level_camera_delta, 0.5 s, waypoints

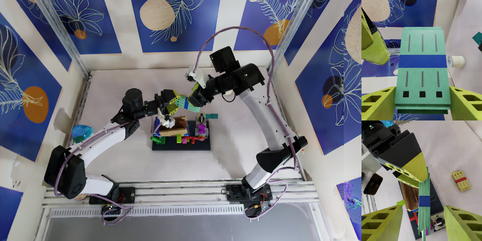R 32 602 465, -67 71 23, 37 5 93, 45. L -25 660 480, 92 12 38, -10 99 -7, 56. Camera 949, -2 86 51, 100 2 0

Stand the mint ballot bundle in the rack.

R500500500501500501501 L497490497506499498460
